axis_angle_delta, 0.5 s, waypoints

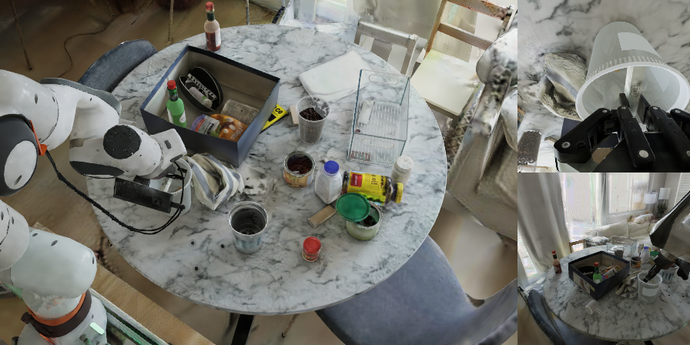R 398 28 124, 41 13 -90, -26 97 2, 14. Camera -144 -608 1266, 48 32 -82, 56 -83 0

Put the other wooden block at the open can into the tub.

position: 1.1 -0.5 -1.7; rotation: -0.87 0.48 -0.12 1.7; gripper: 0.0
